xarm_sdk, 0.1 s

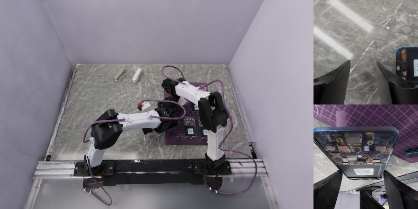R 285 -64 59, -13 13 -98, -80 -60 3, 71. L 216 43 84, 54 46 -70, 59 -81 -7, 46. Camera -181 10 954, 52 -3 -85, -1 -100 3
right.set_servo_cartesian([285.1, -64.3, 59.0, 178.5, 10.4, -53.1])
right.set_gripper_position(706)
left.set_servo_cartesian([216.0, 42.6, 83.7, -174.3, -44.9, 31.9])
left.set_gripper_position(453)

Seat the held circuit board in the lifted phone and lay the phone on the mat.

right.set_servo_cartesian([332.1, -114.7, 62.3, 179.1, 10.9, -31.8])
right.set_gripper_position(302)
left.set_servo_cartesian([188.5, 77.6, 102.2, -178.8, -44.5, 35.1])
left.set_gripper_position(497)
